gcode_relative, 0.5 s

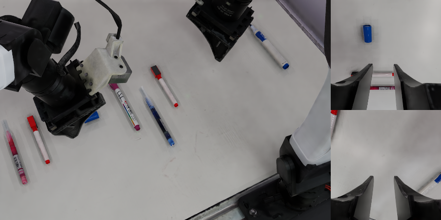R 298 -324 76, 22 20 -96, 52 -85 -6, 34. L 277 0 69, -1 -34 -94, -100 0 0, 35. Camera -116 13 703, 46 -23 -86, -45 -89 0

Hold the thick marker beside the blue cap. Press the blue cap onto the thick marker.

T1 G91 G1 X-1.1 Y-65.8 Z-8.2 A0.2 B0.2 C-12.6 S34.4
T2 G91 G1 X16.4 Y-18.4 Z-2.3 A0.0 B0.0 C0.0 S35.7
